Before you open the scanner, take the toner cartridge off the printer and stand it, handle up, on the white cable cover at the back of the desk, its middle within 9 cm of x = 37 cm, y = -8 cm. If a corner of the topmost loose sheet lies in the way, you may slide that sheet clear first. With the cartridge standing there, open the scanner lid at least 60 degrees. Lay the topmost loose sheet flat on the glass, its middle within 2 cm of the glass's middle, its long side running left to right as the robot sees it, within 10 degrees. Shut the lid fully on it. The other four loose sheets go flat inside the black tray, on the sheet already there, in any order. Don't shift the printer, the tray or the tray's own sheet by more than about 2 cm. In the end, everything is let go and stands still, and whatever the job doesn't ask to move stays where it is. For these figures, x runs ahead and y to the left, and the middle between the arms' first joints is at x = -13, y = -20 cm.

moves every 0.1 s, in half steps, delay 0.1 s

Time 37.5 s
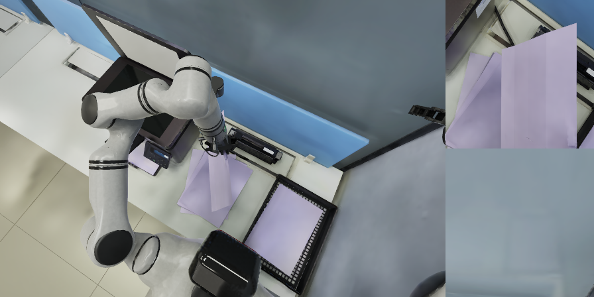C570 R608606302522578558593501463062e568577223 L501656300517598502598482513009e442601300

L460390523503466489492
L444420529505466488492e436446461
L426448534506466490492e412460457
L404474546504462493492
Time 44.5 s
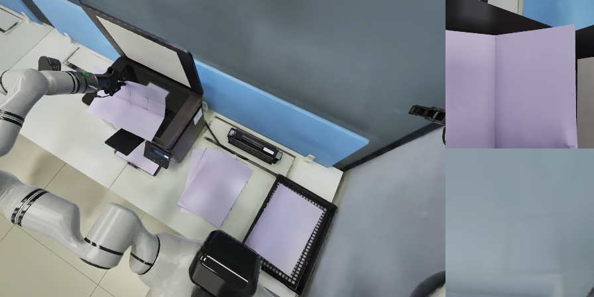C570 R608606302522578558593501463062e568577223 L412665367524577560533436569009e388603264

L443452472499490511492e519438470
L456452472497492511492e527434478
L470458473495496512492e536436487
L485470475490498511492e543438497
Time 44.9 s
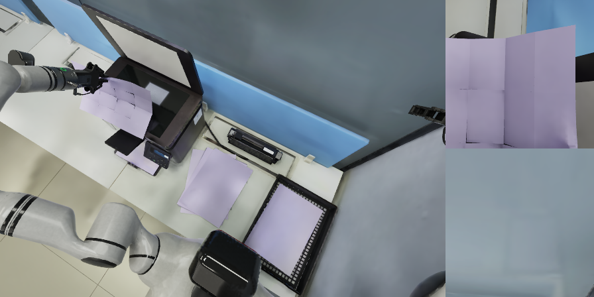C570 R608606302522578558593501463062e568577223 L403654362516577561534437570009e392591259

L501486479488500509492e548446508
L517496485488504509492e548454516
L526512487486504508492e547462523
L530522488485504506492e544472528
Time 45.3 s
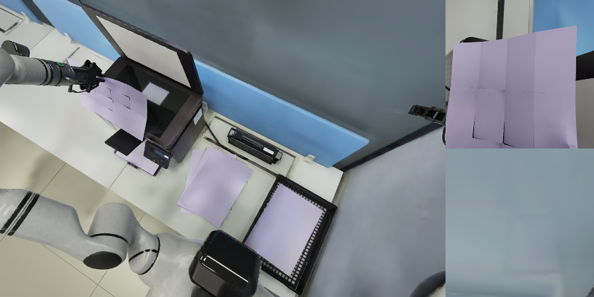C570 R608606302522578558593501463062e568577223 L406651359512582556538444574009e400581260

L526532487485504504492e536484528
L524532490488504501492e527490526
L516530490490502501492e520496522
L511518495494502502492e512498513
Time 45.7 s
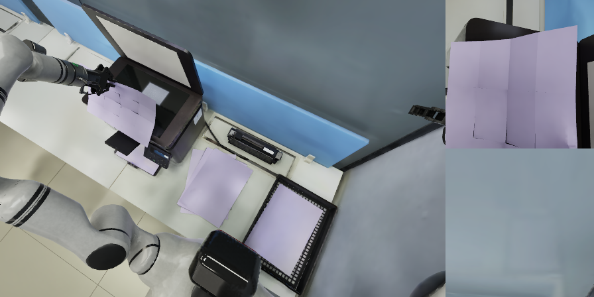C570 R608606302522578558593501463062e568577223 L411656357513587548541451577009e407577265

L505508497e506500507
L499504498
hold
hold
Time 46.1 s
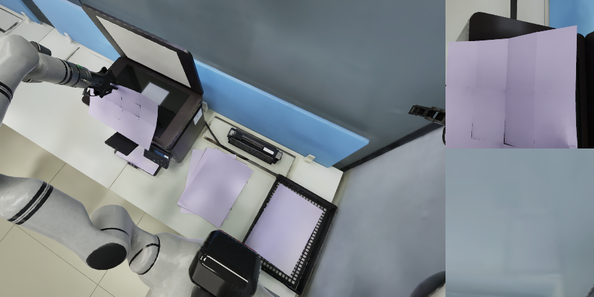C570 R608606302522578558593501463062e568577223 L413658356513588546542453578009e409576266

hold
hold
hold
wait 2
L512518522500504494492
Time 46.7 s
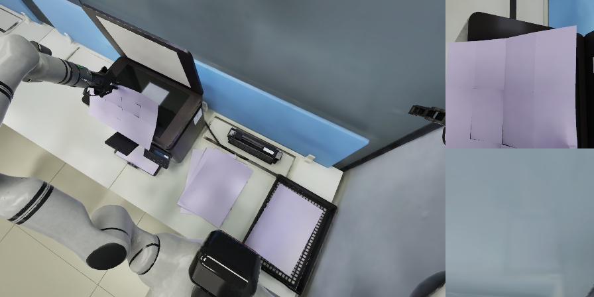C570 R608606302522578558593501463062e568577223 L413658356513588546542453578009e409577267

L526536543503506487492
L527554547503502487492
L512564538501500489492
L499570537502498493492
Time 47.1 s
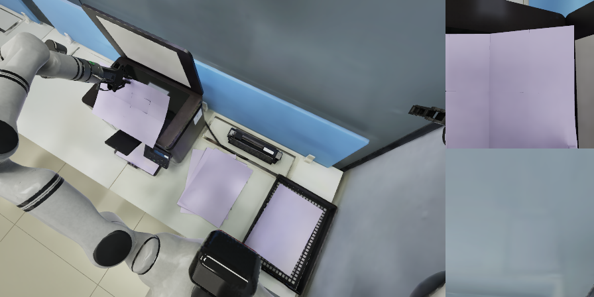C570 R608606302522578558593501463062e568577223 L421663366524584549542445573009e411581275

L500574539503498495492
L513572540503498495492
L516570539503500495492
L523562541
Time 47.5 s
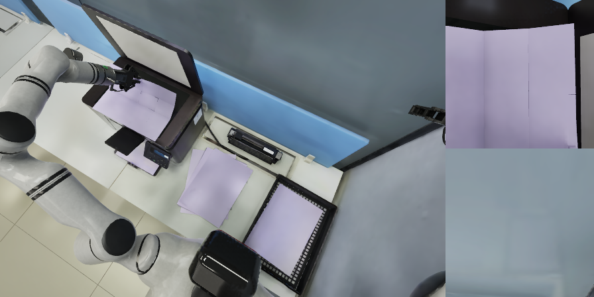C570 R608606302522578558593501463062e568577223 L424675376528580553539440570009e408591282

L520560538501500498492
L528550536
L523544533
L522534527
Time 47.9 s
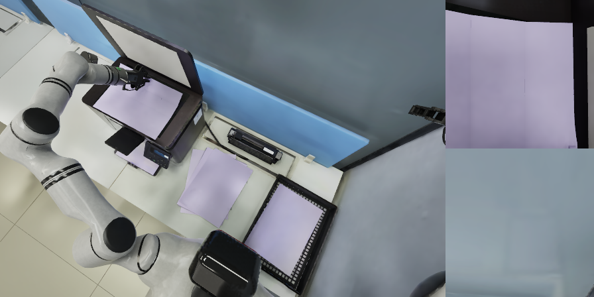C570 R608606302522578558593501463062e568577223 L427685385529579555538438569009e409601290

L525530518e505546519
L517516508e498530509
L495516495
L497504497
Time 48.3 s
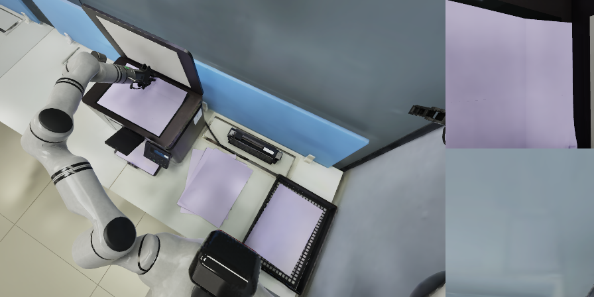C570 R608606302522578558593501463062e568577223 L431689389529579554538438569009e411608293

hold
hold
hold
hold
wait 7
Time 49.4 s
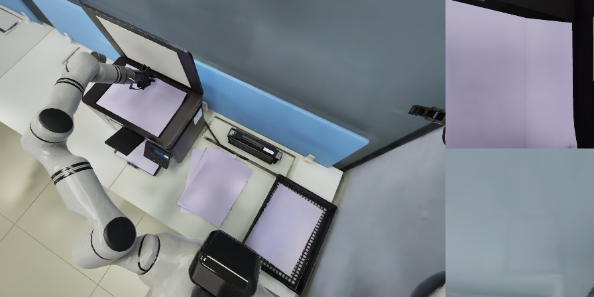C570 R608606302522578558593501463062e568577223 L431690388529579554538439569009e411608293

L500500500500500500517
L500500500500500500517
L500500500500500500513
hold
hold
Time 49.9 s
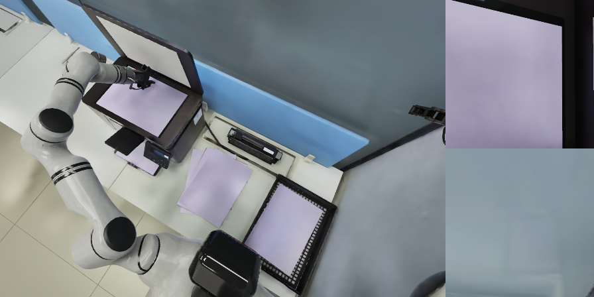C570 R608606302522578558593501463062e568577223 L431690388529579554538439569024e411607293

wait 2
L491474480
L483448459
L479420458502498501538
L487412458504496499538
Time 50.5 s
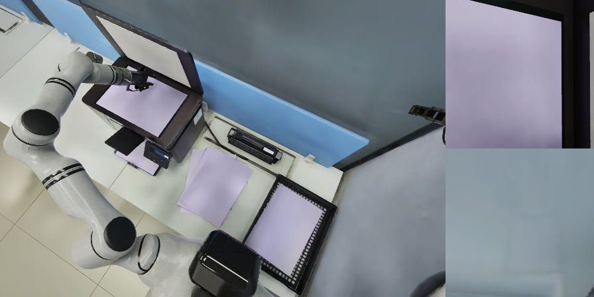C570 R608606302522578558593501463062e568577223 L430684382530580552538440570030e408601288

L510400458504498499524e479434437
L520392458504498501506e487438435
L519394454
L525392454504500501500
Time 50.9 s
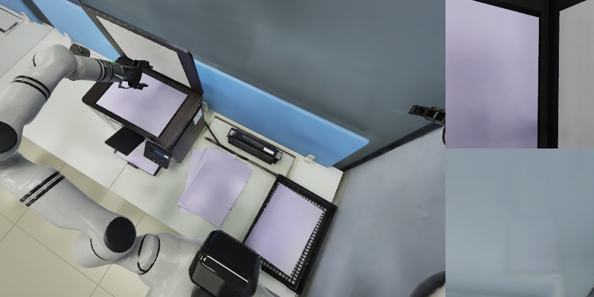C570 R608606302522578558593501463062e568577223 L434664372530579553537439570060e405587276

L534392462506502500500
L535396466
L540408486504502499500
L545420505
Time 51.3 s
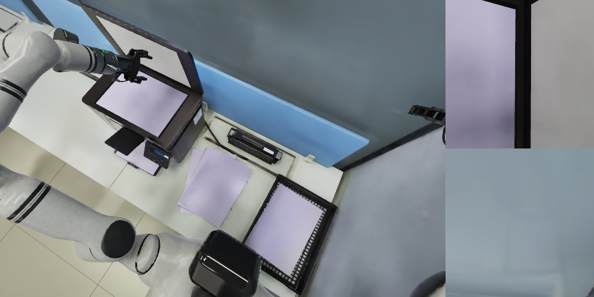C570 R608606302522578558593501463062e568577223 L441643364531578555537437568060e405580268

L552434524
L561444536
L557468543
L552486548
